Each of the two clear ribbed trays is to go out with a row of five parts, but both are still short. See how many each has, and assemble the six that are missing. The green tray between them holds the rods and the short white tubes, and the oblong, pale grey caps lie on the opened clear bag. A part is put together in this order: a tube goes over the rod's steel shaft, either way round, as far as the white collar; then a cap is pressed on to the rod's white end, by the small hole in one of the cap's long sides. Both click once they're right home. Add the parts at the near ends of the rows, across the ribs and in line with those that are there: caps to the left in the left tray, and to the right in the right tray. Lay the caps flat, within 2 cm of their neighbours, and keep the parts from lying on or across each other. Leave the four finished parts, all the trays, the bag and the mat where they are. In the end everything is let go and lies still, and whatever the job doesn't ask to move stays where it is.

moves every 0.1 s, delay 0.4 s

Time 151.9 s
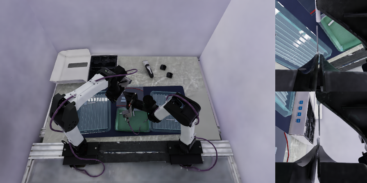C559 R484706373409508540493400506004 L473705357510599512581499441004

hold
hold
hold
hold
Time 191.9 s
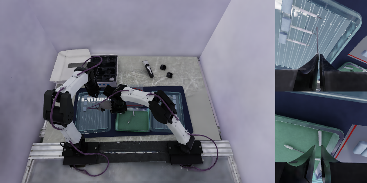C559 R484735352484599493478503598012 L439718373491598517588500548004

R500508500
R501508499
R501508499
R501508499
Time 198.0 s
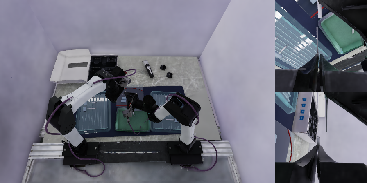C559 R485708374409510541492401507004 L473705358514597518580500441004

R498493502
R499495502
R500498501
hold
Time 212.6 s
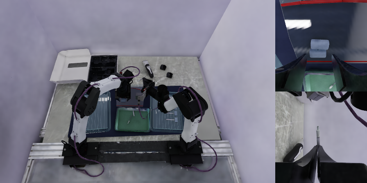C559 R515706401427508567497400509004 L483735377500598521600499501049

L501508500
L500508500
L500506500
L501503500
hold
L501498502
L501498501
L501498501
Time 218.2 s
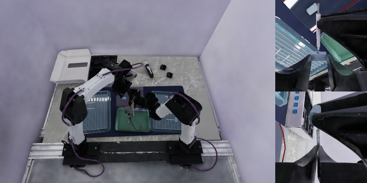C559 R489705379411507544495400507004 L481705368512598516580500441031

hold
R498502500
R497503499
R496503498500499500496
R495503497
R496503499
R497503499
R498502500
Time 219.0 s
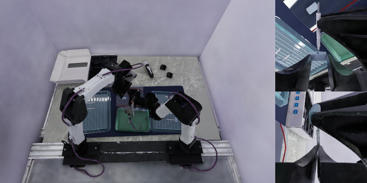C559 R488705378410508544495400507004 L481705368512598516580500441031

R498502500
R498503500
R498502500
R498502501
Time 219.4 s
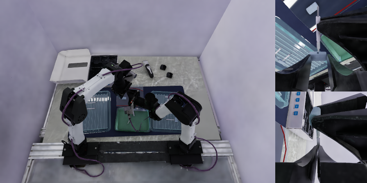C559 R488705378410508543495400507004 L481705368512598516580500441031

R499502501
hold
R500498502
R500496501
R500495501
R500496501
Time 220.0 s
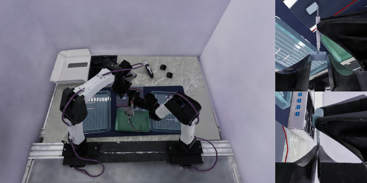C559 R487707378410509543494401508004 L481705368512598516580500441031

R500497501
R500497501
R500498501
hold
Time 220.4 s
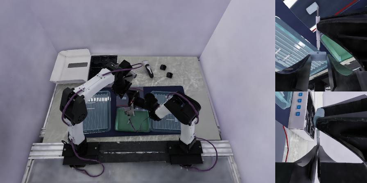C559 R487707378410508543494400507004 L481705368512598516580500441031

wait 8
R499498501
R499498501
R499498502
R500499502
hold
hold
hold
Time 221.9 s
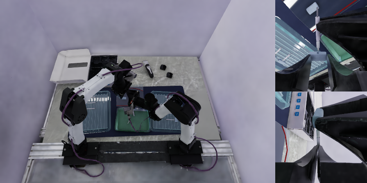C559 R487706378410508543495400507004 L481705368512598516580500441031

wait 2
R500501500
R500501499
R499501498
R498501497
R496501495500499500496
R494501493500498500496
R492501490500497500496
R489501486500496500496
R487501484500495500496
R487501484500495500496
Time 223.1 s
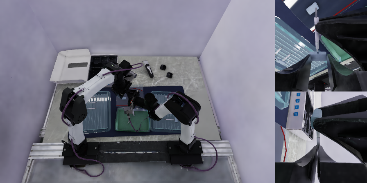C559 R487706378410507543495400507004 L481705368512598516580500441031

R488501485500495500496 L502499501
R494501493500497500496 L503499503
R501501500500499500496 L503499503
L503499503
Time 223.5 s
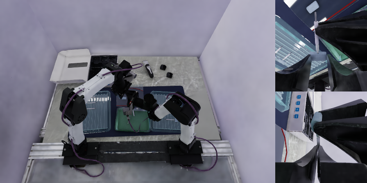C559 R485706376409507542495400506004 L480705367511598515580500441031

L503499503
R498501497 L503499503
R498501497 L502499502
R498501497 L502499502
R499501497
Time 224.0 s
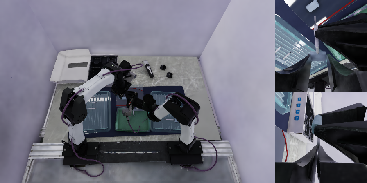C559 R485706375409507542495400506004 L480705368511598515580500441031

R498501497
R498501497
R498501497
R498501497
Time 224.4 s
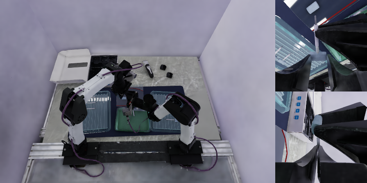C559 R485706376409507542495400507004 L480705368511598516580500441031

R498500497
R498500497
R499500497
R499500498
R499500498
R499500498
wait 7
R503501504500500500516 L499500498
R508501510500500500516 L497500496
R511501509500500500515 L497500496
R517501512500503499500 L493501490
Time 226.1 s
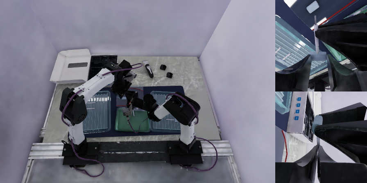C559 R485706376409507541495400506004 L480705368511598515580500441031

R524501511496506499500 L488503484496500503490
R531503508492508499500 L484504479495500504490
R533507504478512499500 L470510470494504505490
R532510502464516499500 L457514464493508507490
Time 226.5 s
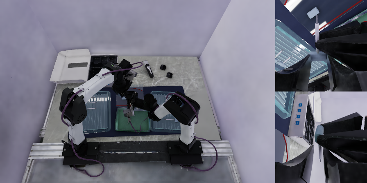C559 R484706374406507534495400506020 L482704370515597520580500441031

R526517500448522498500 L439523461492518508490
R524529497436526496500 L427529465492526509490
R524541497429532493500 L417537468492533509490
R523544496427536491500 L416541468492538508490
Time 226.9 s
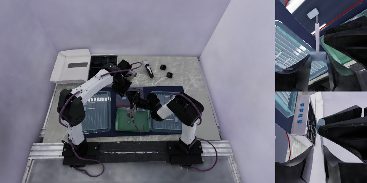C559 R488704372406509533496401516020 L480705367515597520579500439031

R527546495429542488500 L418542467493542506490
R530545491431545487500 L420542467494544503490
R533543488435550485500 L425541467495544500490
R534542486438554483500 L430540467496544498490
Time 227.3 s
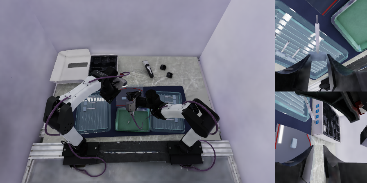C559 R489706368411530534500425566020 L458712360514598514565502424030

R535544484441559480500 L448534469496538497490
R537546481444562477500 L464527471495533497490
R540542480451566475500 L485519475494525497490
R540537480457567473500 L497514476493518497490
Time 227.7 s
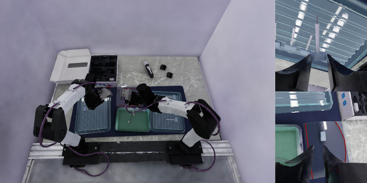C559 R490713365425557533522474594020 L433723355515598510539504408030

R540531481466567471500 L503512474491512497490
R540527482473566469500 L503512471490507497490
R539520486482555471500 L503512469489504498490
R538514491489545474500 L503512468488503498490
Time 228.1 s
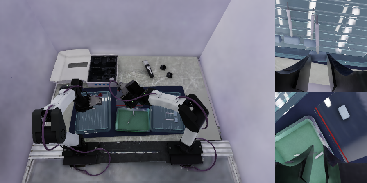C559 R491723358452584525564514576020 L423727355517598511517508402031

R536507497496531479500 L503510471489502498490
R532501503501521483500 L502505479492501498490
R528499507504513485500 L501502485494500499490
R525498509505509487500 L500501490495499500490
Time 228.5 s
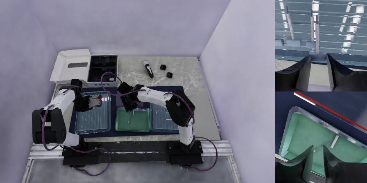C559 R494730352480597515593514534020 L423728353519598509511507401031

R524498510505507488500 L500500494
R524499510505506488500 L500500497
R522500510505505488500
R519500509505504490500
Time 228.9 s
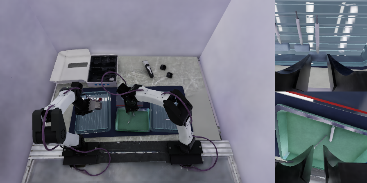C559 R496731350487598514597510521020 L424730349520598503510501401031

R515501507504502492500
R511501505503501494500 L500500502
R507501504502501497500 L500500502
R503501503 L499500502
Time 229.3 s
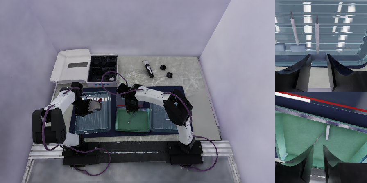C559 R498730351494599516598504518020 L424730348520598501510499401031

R500501502 L499500502
L499500502
L499500502
L499500502
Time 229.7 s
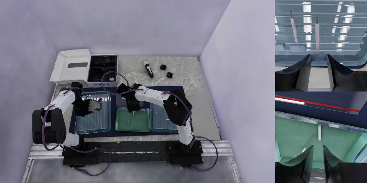C559 R501730352499598518599498517020 L424730348520598501511499401031

L499500502
L499500502
L499500502
L499500502
L499500502
L499499502
L499499502
L500499502
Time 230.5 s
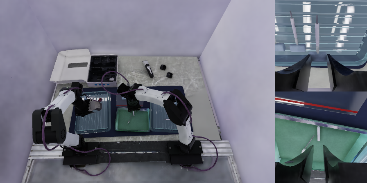C559 R501730352499598519599498516020 L424730347520598501512499401031

L500499502
L500499502
R503507499500500500492 L500505502
R506513500500501500492 L500511501
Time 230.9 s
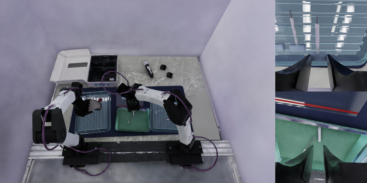C559 R501730353498598519599498516020 L423730347520598501512499401031

R506516500499501500494 L500515500
R505515501 L500517498
R501512502 L500517494
R500512500 L501516493
R501513498 L501514493
R501512498 L501513493
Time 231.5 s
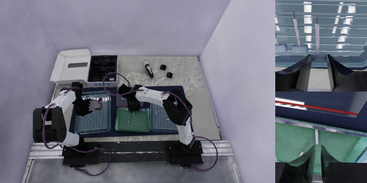C559 R503733353499598519599498515012 L423732349520598502512500401031

R501511498 L500510493
R501510498 L500508492
R500507499 L500507491
R500506499 L501506491
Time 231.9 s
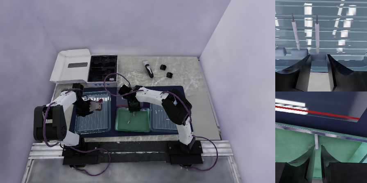C559 R503736353498598519599499515012 L423735349520598503512500401031

R500504499 L501506490
R500503499 L501505492
L500503495
L500501498
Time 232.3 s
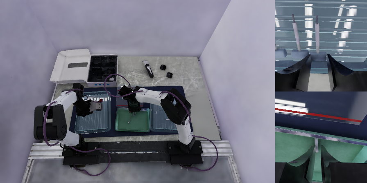C559 R502738353498598519599499515012 L423735350520598503512501401031

hold
hold
R500496498
R500491497
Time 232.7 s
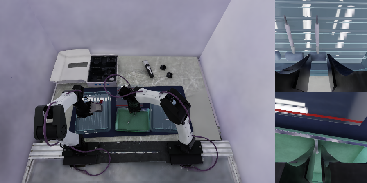C559 R502738353498598519599499515012 L423737348520598501512499401031

R500491495
R500491494
R499493494
R499494495
R500496495
R501498495
R501500495
R501501495
R501501495
R501501495
R501501495
R501501495
R501501495
R501501495
R501501495
R501501495
R501501495500499499488 L500500500500500499514
R501501495500499499488 L500500500501500499508
R500501495500499500493 L500500500500501500508
R500500496
R500500496
R500500496 L500499502
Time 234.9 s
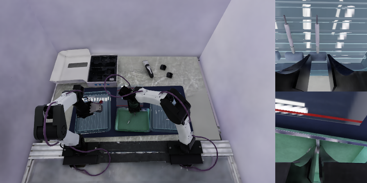C559 R503738353499598519599499515004 L423737347520598501512499401040

R500500496 L500499502
R500500496 L501496502
R500500496 L500492502
R500495496 L500483502
R500489496 L500475503
